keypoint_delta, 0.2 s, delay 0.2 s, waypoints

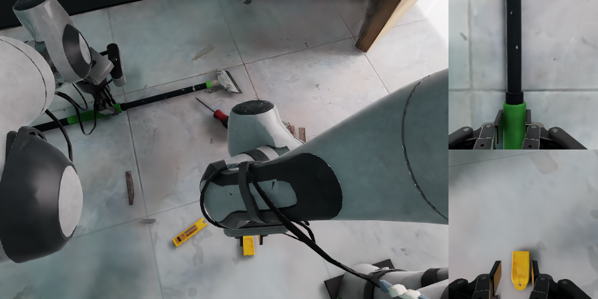R 56 703 68, 4 86 -51, -100 0 -7, 42. L -336 733 444, 9 99 -7, 29 -9 -95, 30. Camera 755, -1 92 39, 100 1 0

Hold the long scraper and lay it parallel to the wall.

R496526500496500500504500500 L500502499492504527509498470
